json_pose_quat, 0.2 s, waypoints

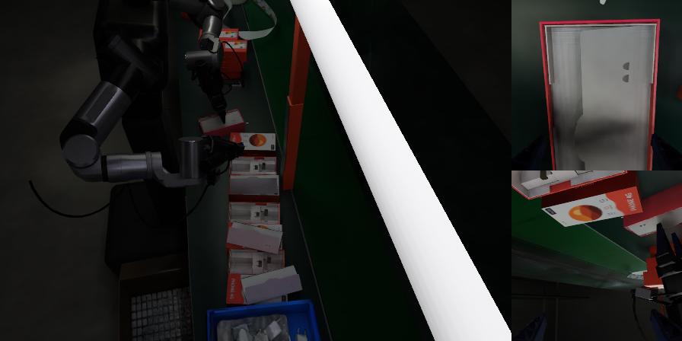R 234 -253 247, 40 68 -62, -87 50 -1, 79. L 226 53 78, 19 3 -98, 20 -98 1, 80. Camera 181 -1111 1177, 10 61 -78, 99 -16 0
{"right": {"position": [0.234, -0.253, 0.247], "rotation": [0.381, -0.450, 0.778, 0.217], "gripper": 0.079}, "left": {"position": [0.226, 0.053, 0.078], "rotation": [0.004, -0.990, -0.102, -0.096], "gripper": 0.080}}

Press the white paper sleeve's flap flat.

{"right": {"rotation": [0.382, -0.449, 0.778, 0.217], "gripper": 0.080}, "left": {"position": [0.224, 0.058, 0.083], "rotation": [0.009, -0.989, -0.102, -0.104], "gripper": 0.039}}
